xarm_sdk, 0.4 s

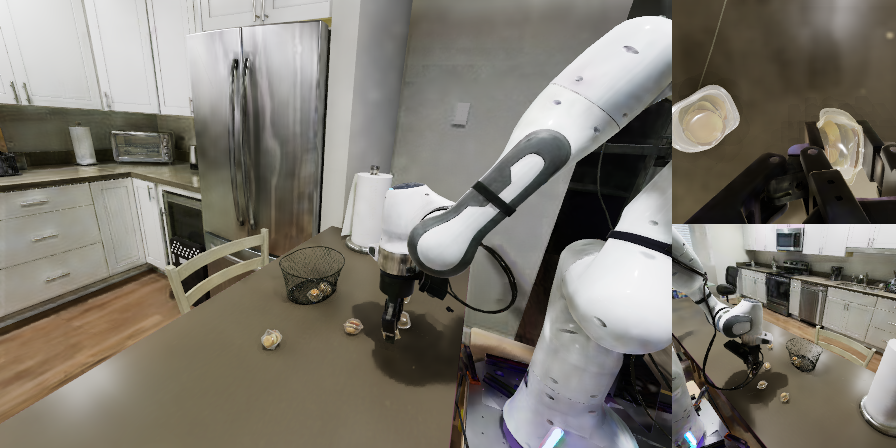R 322 13 35, -5 1 -100, -7 100 1, 27. Camera 224 558 483, 40 -85 -33, -89 -45 7
arm.set_servo_cartesian([321.6, 12.7, 34.7, 179.3, -2.9, -176.2])
arm.set_gripper_position(261)

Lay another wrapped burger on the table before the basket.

arm.set_servo_cartesian([311.7, 17.0, 22.8, 179.9, -3.0, -177.4])
arm.set_gripper_position(260)
